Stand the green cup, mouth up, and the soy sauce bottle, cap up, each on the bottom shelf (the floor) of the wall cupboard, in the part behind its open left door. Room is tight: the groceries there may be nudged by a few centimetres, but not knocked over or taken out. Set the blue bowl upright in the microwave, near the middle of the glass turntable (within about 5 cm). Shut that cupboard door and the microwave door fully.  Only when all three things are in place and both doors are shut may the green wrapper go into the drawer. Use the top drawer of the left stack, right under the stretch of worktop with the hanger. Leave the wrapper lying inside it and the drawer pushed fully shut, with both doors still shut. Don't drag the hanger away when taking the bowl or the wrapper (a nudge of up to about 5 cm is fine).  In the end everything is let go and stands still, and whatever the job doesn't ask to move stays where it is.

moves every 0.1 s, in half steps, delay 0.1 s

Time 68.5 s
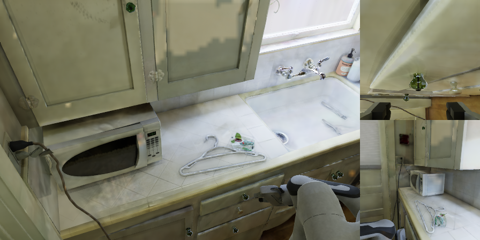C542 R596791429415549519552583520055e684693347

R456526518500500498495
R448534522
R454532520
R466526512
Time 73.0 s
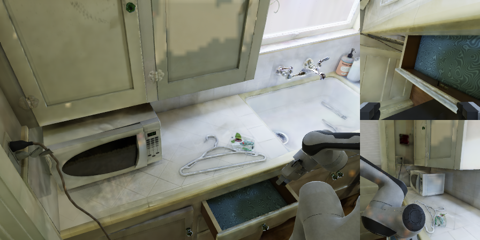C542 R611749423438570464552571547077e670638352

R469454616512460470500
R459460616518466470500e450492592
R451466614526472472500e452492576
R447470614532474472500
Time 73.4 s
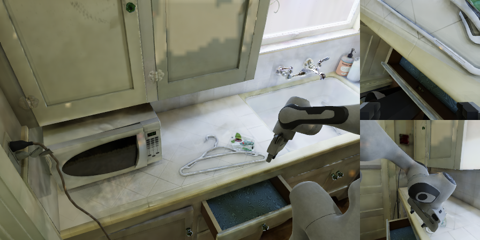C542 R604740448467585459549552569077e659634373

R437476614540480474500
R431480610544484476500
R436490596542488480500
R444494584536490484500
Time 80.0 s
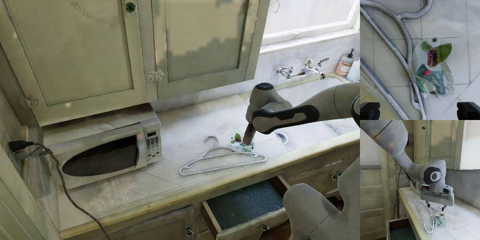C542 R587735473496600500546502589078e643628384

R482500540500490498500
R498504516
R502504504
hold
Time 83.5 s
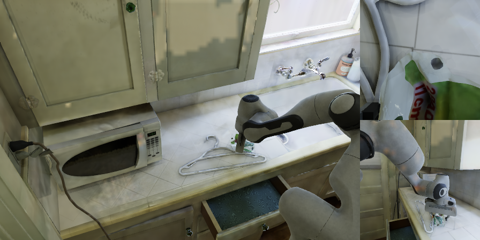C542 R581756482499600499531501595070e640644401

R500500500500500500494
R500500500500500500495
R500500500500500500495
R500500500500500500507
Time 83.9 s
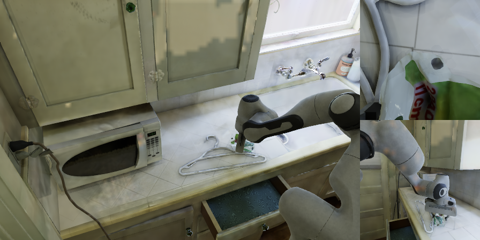C542 R581756482499600499531501595066e640644401

hold
hold
hold
R500488500
R500478500
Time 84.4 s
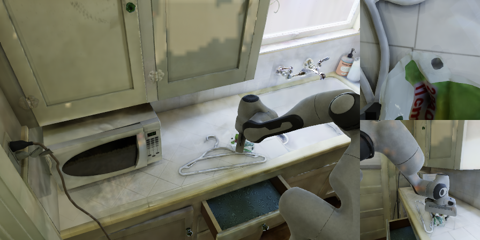C542 R581756482499600499531501595066e640644401

R500454498
R502438494
R518438464500508502500
R532450432500516504500
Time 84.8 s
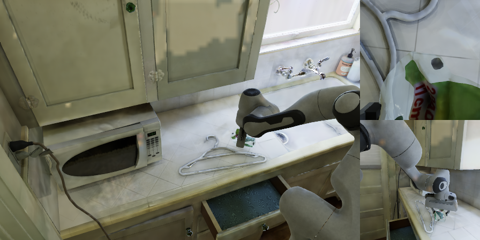C542 R581746482499600500532500595066e641638396

R548484394500524506500
R551504382502528508500
R549512376502536506500e522452410
R549504380502542504500e508448408
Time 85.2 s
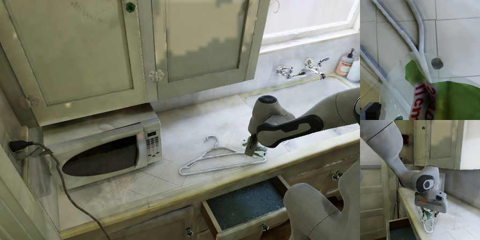C542 R591744461495600501550502586066e644626380

R547496388500550498500
R546492392498556496500
R536496402498556496500
R534502410498558496500
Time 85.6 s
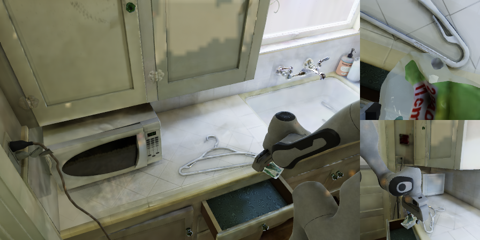C542 R601744437497600501580502560066e640615363

R526536434498542498500
R516564458498526498500
R502558488500512498500
R500544500e528528550
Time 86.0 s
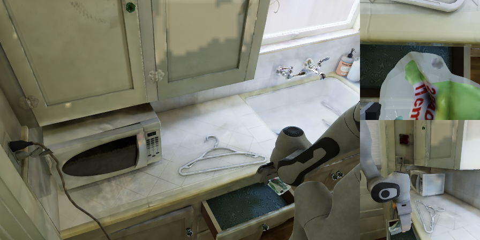C542 R606750425498600500593502537066e632610361

R504524502e534522522
R504508502
hold
R496498502
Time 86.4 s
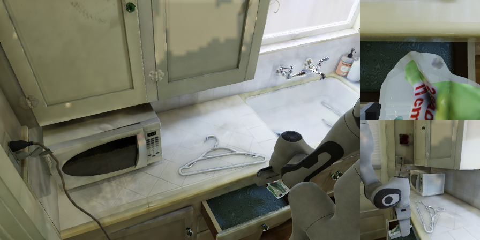C542 R606756425499600500594501535066e636614367

hold
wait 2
R500516502
R498530502
R496560508
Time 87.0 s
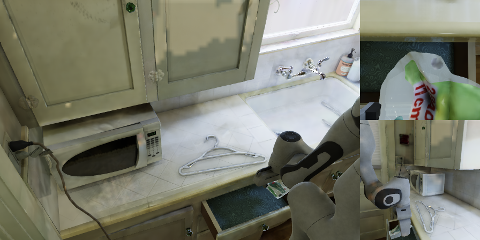C542 R606756425499600500594501535066e636614368

R498580512
R496588518
R496580524
R496570524e546580546
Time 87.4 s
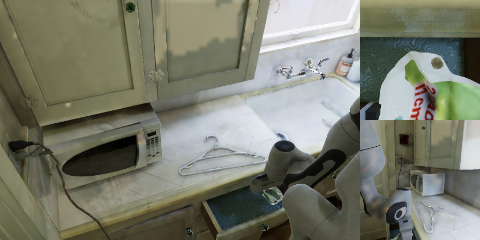C542 R605771426499600499594502535066e646628381

R494570520e544582538
R498572510
R502570506
R500568504
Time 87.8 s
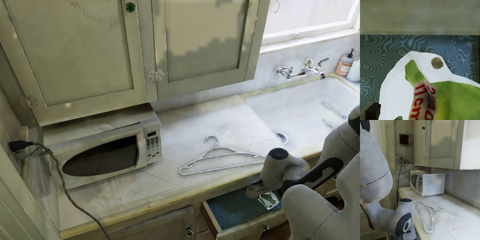C542 R604786429499600499594501535066e654644390

R498566506e532578514
R500560504e536574502
R502552502
R504530504
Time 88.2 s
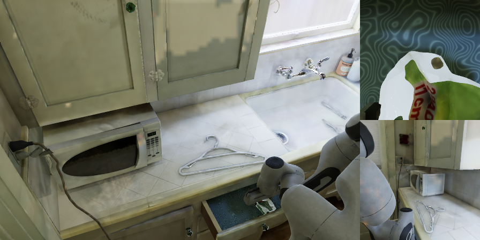C542 R604802429499600499594501535066e660660394

R500518506
R498506506502500500514e512516492
R498504502502500500513e518516486
R500500500502500500508
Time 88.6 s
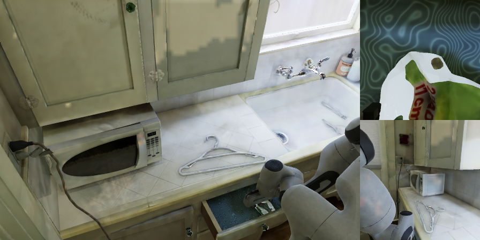C542 R604805430499600500594501535074e661664394

hold
R498496502
R500498504
hold
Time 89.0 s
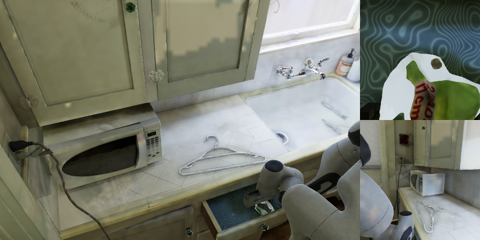C542 R604805430499600500593501536077e663666393

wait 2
R502492500
R502486500
R502462500
R504444500
R504408498e504422456
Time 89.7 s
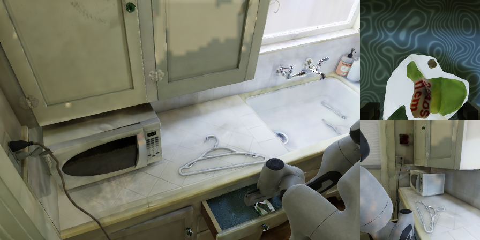C542 R604800430500600501594500535077e663661391

R502386494e498404440
R516382476
R530394464500500502500
R558444432504500508500
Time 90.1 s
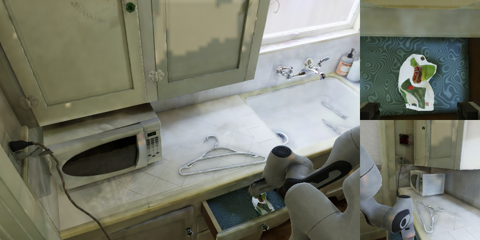C542 R607778428500600501594500535077e662642379

R584488406504500512500
R592526396506500514500e560514392
R586534410508498512500e560530396
R544552452506498506500
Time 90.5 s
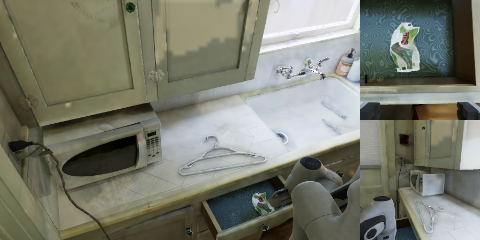C542 R624776409493600504594505535077e665635361

R512566486
R494558514
R498540508e526550502
R504512500e512520486
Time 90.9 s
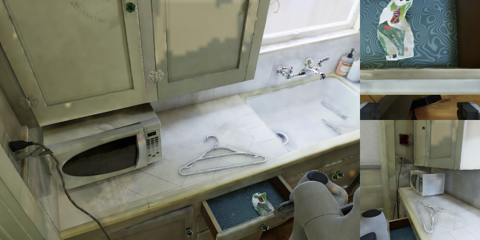C542 R627787405491599506593506536077e675647355

R502502496
hold
R498500504
hold
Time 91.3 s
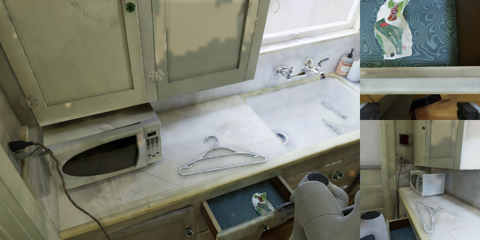C542 R627789405491599506593506536077e676649353

hold
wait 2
R496500506502502502500
R494500512504502502500
R490500526510500506500
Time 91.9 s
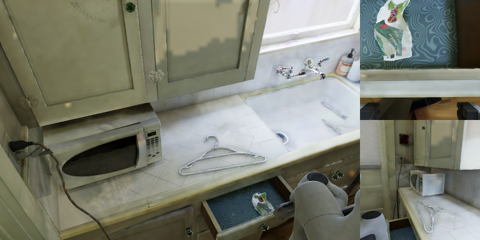C542 R627788406491599507593506535077e676650353

R488500536516500508500
R482502552524502514500e530560464
R476500570532504518500e536584454
R468498590538506522500
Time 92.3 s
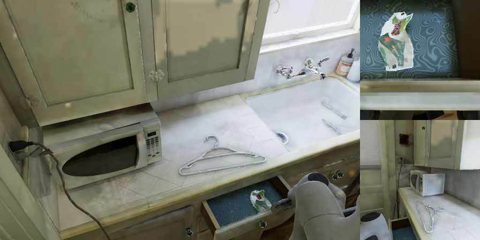C542 R624789414484597519593508536077e680658350

R464496598540506522500
R464498598534504518500
R468496592528504516500e508602492
R474496574518502510500e500570508
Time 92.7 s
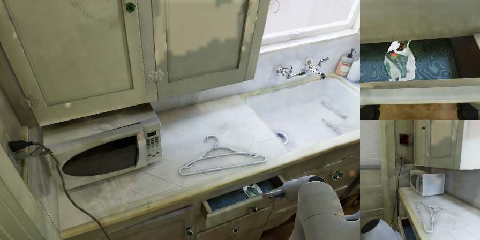C542 R617789433472586543593513535077e685680344

R478496566512502506500
R484498546506500502500
R488498536504500502500
R494498520
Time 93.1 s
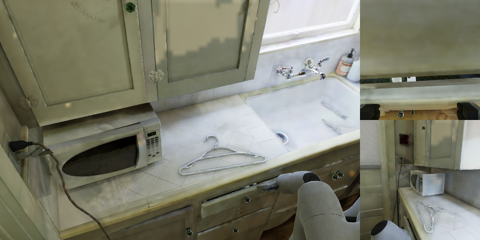C542 R613789444469581549593513535077e684690347

R496498512
R498498510e498490522
R498498512e498486526
R498498512
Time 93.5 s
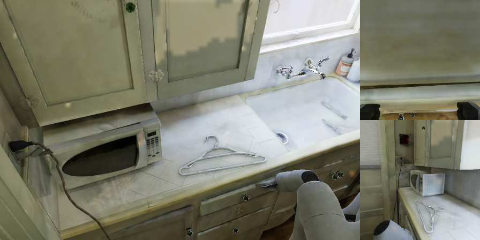C542 R612789446469581550593514535077e684690349

R498498510
R500498506
R502498502e500492508
Re500492508
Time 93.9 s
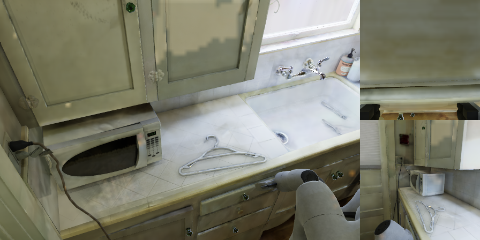C542 R612789447469581549593514535077e684688352

hold
hold
hold
R504492494
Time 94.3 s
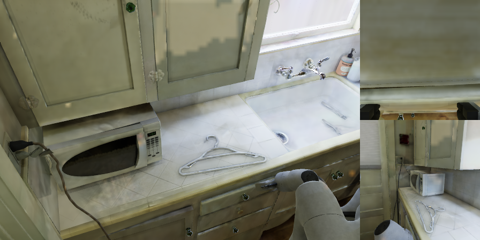C542 R612789447469581550593514535077e684687353

R506488486
R514472464
R518462446
R522456436
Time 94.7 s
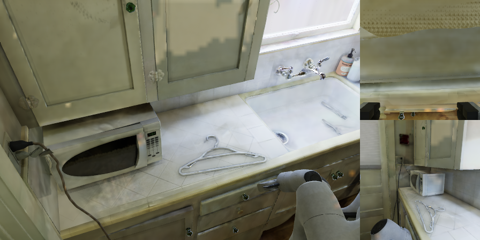C542 R613785443469581550593514535077e684683350

R520460438
R512472458
R506484474
R500494490e500498484
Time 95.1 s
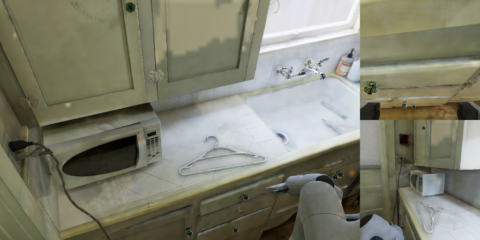C542 R617777433469581550593514535077e684673340

R498498494e500504488
R500500496
R498502496
R498502496
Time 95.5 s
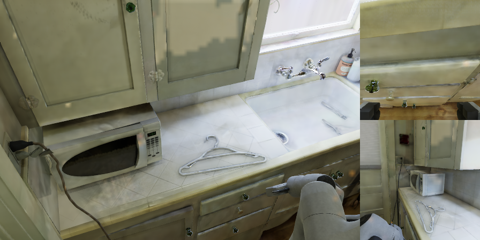C542 R618777432469580550593514535077e684673339

R498502496
hold
hold
hold
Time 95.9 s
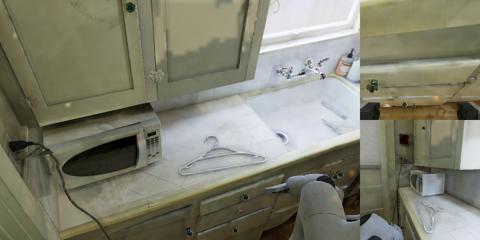C542 R617777432469581550593514535077e684673338

hold
hold
hold
hold
